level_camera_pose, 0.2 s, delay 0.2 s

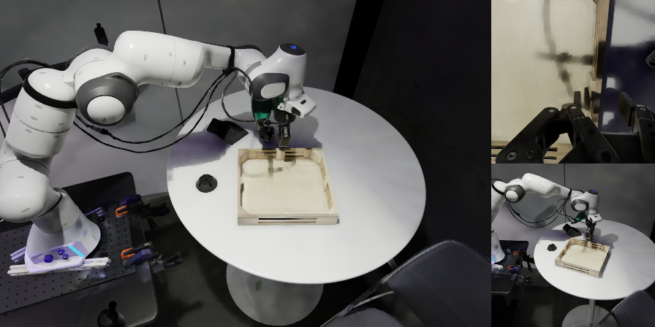R 123 749 749, 0 100 0, -2 0 100, 44. Camera 837, 0 75 66, 100 0 0
R531687437500600500498500600044

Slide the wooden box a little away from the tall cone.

R531695437499600500498500600044
